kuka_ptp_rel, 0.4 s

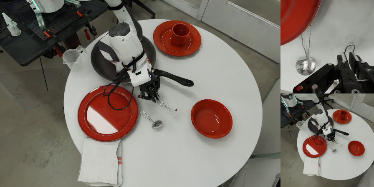R joints -11 57 8 -98 -10 184 -4, 756 -28 41, 49 5 -87, -11 99 0, 12. Camera 922 -329 741, -30 35 -89, 75 67 1

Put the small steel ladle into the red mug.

PTP_REL {A1 0.52, A2 0.07, A3 -0.49, A4 0.12, A5 0.16, A6 -0.15, A7 0.21}
GRIP(0.0)
